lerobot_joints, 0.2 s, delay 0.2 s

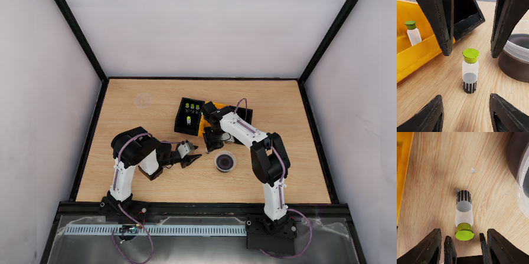R joints 39 119 94 -61 -12 108, 302 -23 70, -8 20 -98, -94 -35 0, 41. L joints -32 120 21 81 28 8, 281 26 41, 45 -85 -26, -89 -46 -1, 39. Camera -133 -22 968, 49 5 -87, 11 -99 0
{"right_j1.pos": 38.6, "right_j2.pos": 119.4, "right_j3.pos": 94.1, "right_j4.pos": -61.3, "right_j5.pos": -11.8, "right_j6.pos": 107.8, "right_grip.pos": 44, "left_j1.pos": -32.4, "left_j2.pos": 119.9, "left_j3.pos": 21.5, "left_j4.pos": 81.0, "left_j5.pos": 27.7, "left_j6.pos": 8.2, "left_grip.pos": 42}

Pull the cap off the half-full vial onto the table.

{"right_j1.pos": 38.1, "right_j2.pos": 119.1, "right_j3.pos": 92.1, "right_j4.pos": -58.5, "right_j5.pos": -14.4, "right_j6.pos": 106.4, "right_grip.pos": 45, "left_j1.pos": -33.1, "left_j2.pos": 121.1, "left_j3.pos": 21.6, "left_j4.pos": 83.4, "left_j5.pos": 27.2, "left_j6.pos": 7.3, "left_grip.pos": 43}
